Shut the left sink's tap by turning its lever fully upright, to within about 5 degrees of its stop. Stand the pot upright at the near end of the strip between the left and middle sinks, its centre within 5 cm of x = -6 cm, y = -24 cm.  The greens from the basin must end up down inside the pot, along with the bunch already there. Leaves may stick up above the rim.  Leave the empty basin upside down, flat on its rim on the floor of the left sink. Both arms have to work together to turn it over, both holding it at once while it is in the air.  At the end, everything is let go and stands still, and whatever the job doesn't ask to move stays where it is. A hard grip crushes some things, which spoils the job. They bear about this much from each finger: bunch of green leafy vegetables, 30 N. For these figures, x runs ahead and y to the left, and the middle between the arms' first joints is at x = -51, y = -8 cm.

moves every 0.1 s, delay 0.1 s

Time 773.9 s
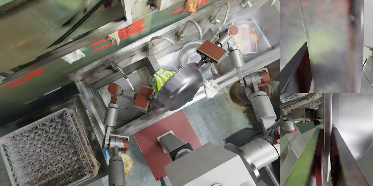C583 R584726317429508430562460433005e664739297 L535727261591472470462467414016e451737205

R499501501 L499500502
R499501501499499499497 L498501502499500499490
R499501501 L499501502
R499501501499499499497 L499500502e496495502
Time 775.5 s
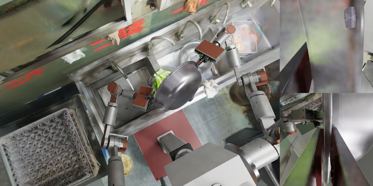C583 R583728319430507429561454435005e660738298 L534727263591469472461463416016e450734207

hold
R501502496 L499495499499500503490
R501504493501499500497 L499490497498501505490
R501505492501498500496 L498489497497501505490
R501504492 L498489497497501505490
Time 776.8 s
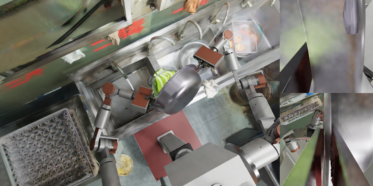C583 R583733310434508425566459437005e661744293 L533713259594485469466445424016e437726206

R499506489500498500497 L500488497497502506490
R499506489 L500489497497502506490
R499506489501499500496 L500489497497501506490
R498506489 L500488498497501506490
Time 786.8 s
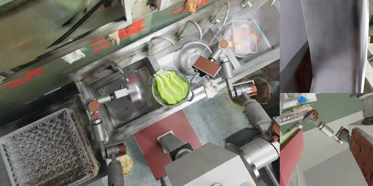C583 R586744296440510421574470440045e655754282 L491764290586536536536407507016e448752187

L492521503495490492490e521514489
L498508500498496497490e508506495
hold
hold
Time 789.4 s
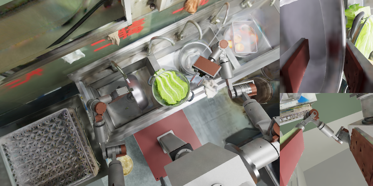C583 R586744296440510421574470440045e655754282 L484770288568565534558424530030e447750189

L496499498495501510500
L498499499497500505500
L497498499497500508500
L495498498493500514500
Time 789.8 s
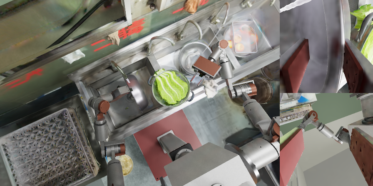C583 R586744296440510421574470440045e655754282 L482769288559575529567434534030e446746193

L495497499492500516500
L496496499493500516500
L497497499493500515500
L497497499492501515500
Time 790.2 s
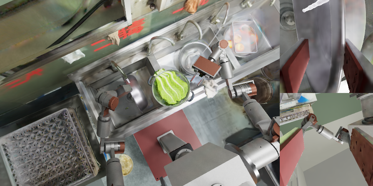C583 R586744296440510421574470440045e655754282 L479769286540590520580456541030e445739200

L497496499493501516500e500474520
L497496499493500516500e501474520
L498498500496500509500
hold
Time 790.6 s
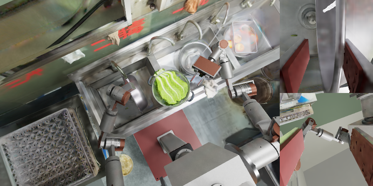C583 R586744296440510421574470440045e655754282 L479768286519598510587478544030e446730208

hold
hold
hold
L500500500500500500470
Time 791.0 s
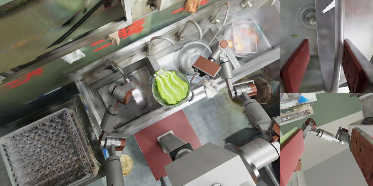C583 R586744296440510421574470440045e655754282 L479767286518598510588479544030e447729209

L500500500500500500470
L500500500500500500488
L500500500500500500495
L500500500500500500495
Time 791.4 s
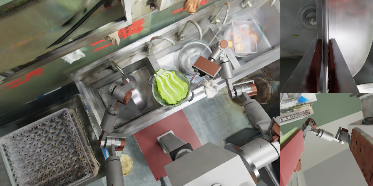C583 R586744296440510421574470440045e655754282 L479767286518598510588480544005e447729209

L500500500500500500495
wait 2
L503497500
L506493500500500499495
L507491501501500498495
L506491501
L506492501501500498495e494493502
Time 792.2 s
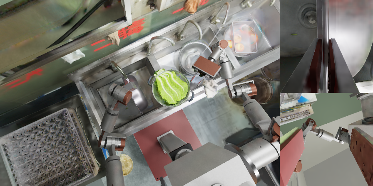C583 R586744296440510421574471440045e655754282 L480765286519598509587479544005e447729209

L507491501e493493501
L504494500
L501499500
hold
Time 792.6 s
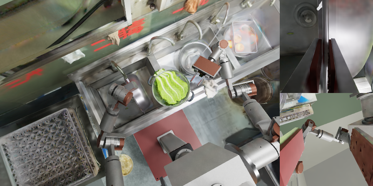C583 R586744296440510421574471440045e655754282 L483763286521597510587477544005e446727210

hold
L500500500501501498495e501503498
L500500499502501494495e503512494
L498501498504501489495e507522488
L494503496506501485495e511530482
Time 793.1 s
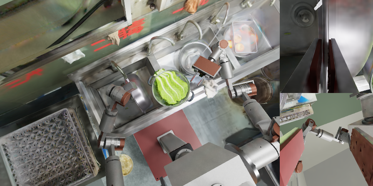C583 R586744296440510421574471440045e655754282 L482762286527596513586470542005e447730208

L489506493507500484495e514534478
L483510490507498485495e515534476
L480513489507497488495e515530477
L483513489505497491495e513524481
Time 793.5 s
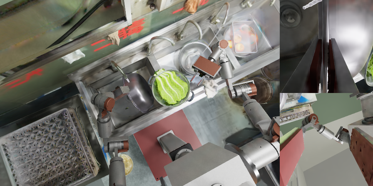C583 R586744296440510421574471440045e655754282 L476765283546586522577449538005e452743199

L489509492503498494495e508514488
L496504496e503506495
hold
hold
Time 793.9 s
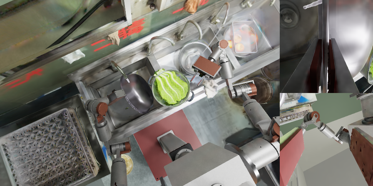C583 R586744296440510421574471440045e655754282 L473769280552582526572442538005e455749194

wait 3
L499504500500500499495e501501499
L498514501501501495495e502505495
L498527500503503490495e504510490
L497538498504502487495e506513486
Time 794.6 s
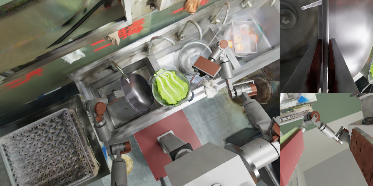C583 R586744296440510421574471440045e655754282 L472772281556578527569437535005e456750193

L497545497505500485495e508515483
L497547496507499484495e509515482
L497546493508497486495e509514482
L497541493507495487495e509513483
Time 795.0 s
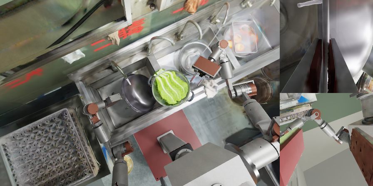C583 R586744296440510421574471440045e655754282 L471791279572561534554421527005e459756186

L498533493505496490495e507509488
L499519495504497495496e504505492
L500507498e502503496
L501502499
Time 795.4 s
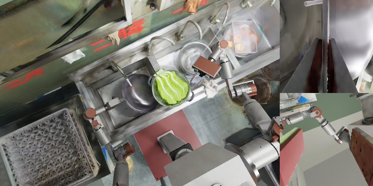C583 R586744296440510421574471440045e655754282 L470803277576549542543413524005e461760181

hold
hold
hold
L503500505495499503540
L506499509491498507540
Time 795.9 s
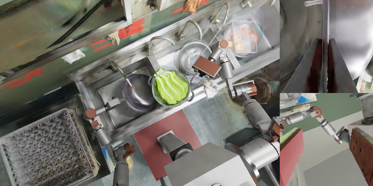C583 R586744296440510421574471440045e655754282 L470803277576550541544414525012e462760181

L507501511491493502540
L507504511490489497540e506504497
L502505508489488495529e499504495
L497506505489488495508
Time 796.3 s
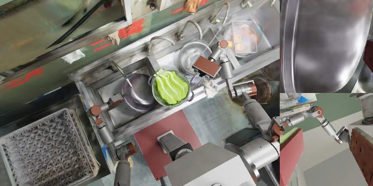C583 R586744296440510421574471440045e655754282 L473803282571557542540419543079e465760183

L494506504490488496500
L494506504490488496500
L494506504490488495500e495503495
L494506503490489495500e492503493
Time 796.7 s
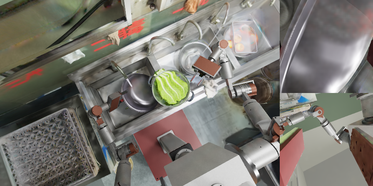C583 R586744296440510421574471440045e655754282 L471805284567559546524425562083e467761182

L493507501490489495500
L493507502490488495500
L493507502490487495500
L493508501490487495500e496503493
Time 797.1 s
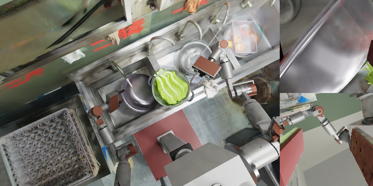C583 R586744296440510421574471440045e655754282 L467808285562562548506435576083e466761181

L493508500490488495500e493504492
L493508499490488495500
L492508499490487495500
L492508498490487495500
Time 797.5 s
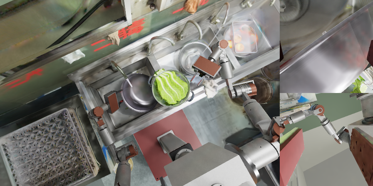C583 R586744296440510421574471440045e655754282 L464812285558564550485448584083e466763179

L494508498491487495500e497504493
L494508498491487495500e495505491
L495510497490488495500
L493512496489488495500
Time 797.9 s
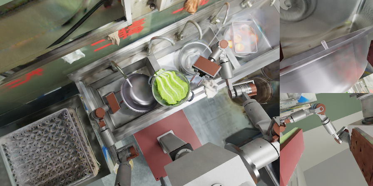C583 R586744296440510421574471440045e655754282 L462815285553567552464463585083e467764177

L493512496488489496500
L495511496488490496500e493500499
L495511496489490497500e491501497
L495512495489490497500
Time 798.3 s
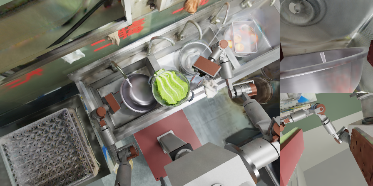C583 R586744296440510421574471440045e655754282 L459820283549573548447481583083e467763178

L495512495490491498500
L497511496491493499500
L497511497493497501500e490499499
L497512498495500503500e485499498
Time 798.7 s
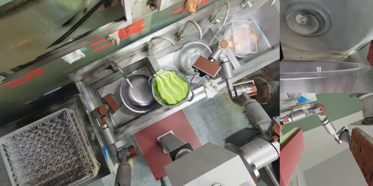C583 R586744296440510421574471440045e655754282 L457825281545579543437494577083e466763179

L496513498496501504500
L497512498495501504500
L498511498495501504500
L498512499496502504500
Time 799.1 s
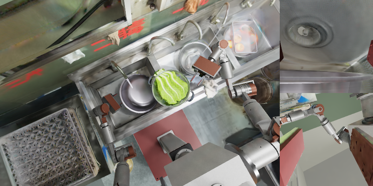C583 R586744296440510421574471440045e655754282 L456831280541584536438496578083e462762179

L498512499496502504500e488496503
L498512499496501504500e487496503
L497513498496501504500
L498513498496501503500
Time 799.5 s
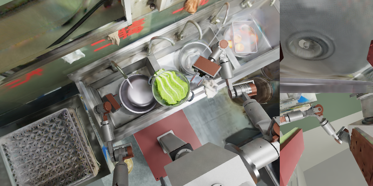C583 R586744296440510421574471440045e655754282 L454836279536588530441497580083e458760181

L498512499496501503500
L497513498496501503500
L498513499497501503500
L498513499497502504500e493495505
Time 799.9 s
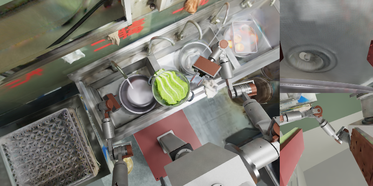C583 R586744296440510421574471440045e655754282 L453842278532592524442499582083e457758184

L498512498497502504500e492494505
L498512498497501503500
L499508499
L499502501
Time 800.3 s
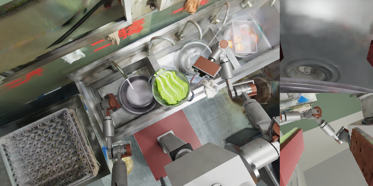C583 R586744296440510421574471440045e655754282 L453847277528594519444500583083e455755187

L500501500
L496501498498500503500
L492501496497500506500
L491500496497500506500e493500498
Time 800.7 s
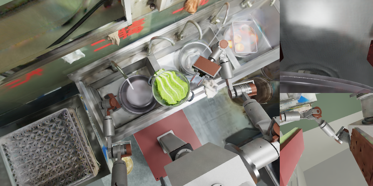C583 R586744296440510421574471440045e655754282 L451848277525595518444499583083e455755188

L492501495497500505500e492499498
L493501496498500503500
L494500497499500503500
L493499497498500504500
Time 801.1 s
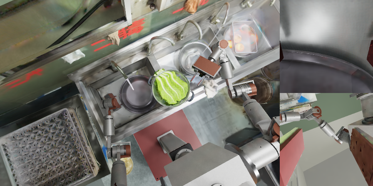C583 R586744296440510421574471440045e655754282 L450847276520597515445498583083e454755188

L494499497498500504500
L497499498
L497495497
L497490496
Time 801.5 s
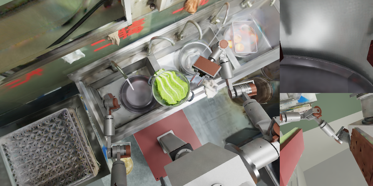C583 R586744296440510421574471440045e655754282 L447846275516598513445498583083e454755187

L497488497
L497489497
L498494498e493500497
Le494499498
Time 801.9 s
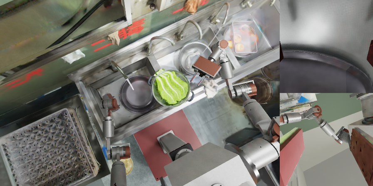C583 R586744296440510421574471440045e655754282 L446842274515598513445498583083e453756185

hold
hold
hold
L500495501e500500501
L502480503e499499501
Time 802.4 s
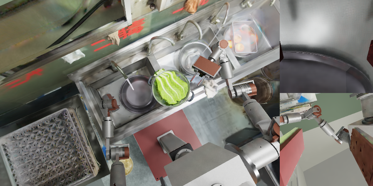C583 R586744296440510421574471440045e655754282 L446841274515598513445498583083e451756185

L505461505500499499500e497497502
L506444505e496496504
L506433501500500498500e495494505
L506427495e494494505
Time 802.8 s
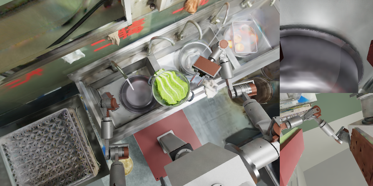C583 R586744296440510421574471440045e655754282 L449822275517598513444499583083e450755185

L505425489e494494504
L504430482500501501500e494494504
L502437477e494494504
L500447478500501502500e495495503
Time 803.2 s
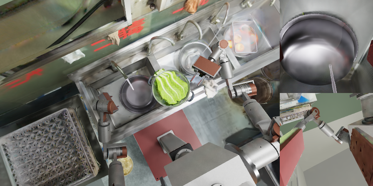C583 R586744296440510421574471440045e655754282 L451791269517598512444499583083e448752187

L499461480500501503500e496496503
L499479488e498498501
L499493496e500500500
hold
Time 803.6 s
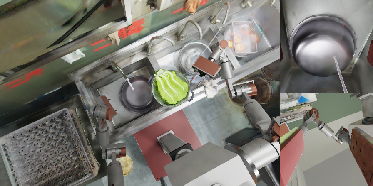C583 R586744296440510421574471440045e655754282 L450777262514598512445497584083e446751188

hold
hold
hold
hold
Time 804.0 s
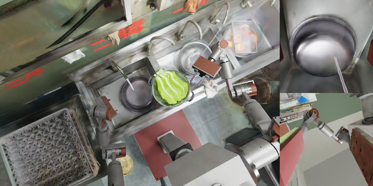C583 R586744296440510421574471440045e655754282 L450777262514598512445498584083e446751188

hold
hold
hold
hold
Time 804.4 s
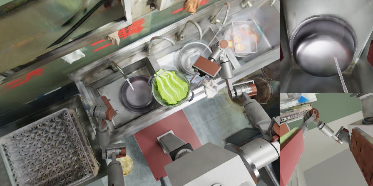C583 R586744296440510421574471440045e655754282 L450777262514598512445498584083e446751188

hold
hold
hold
hold
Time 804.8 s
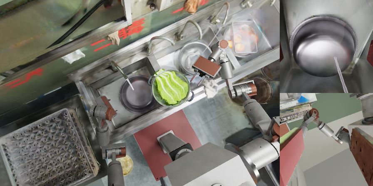C583 R586744296440510421574471440045e655754282 L450777262514598512445498584083e446751188

done
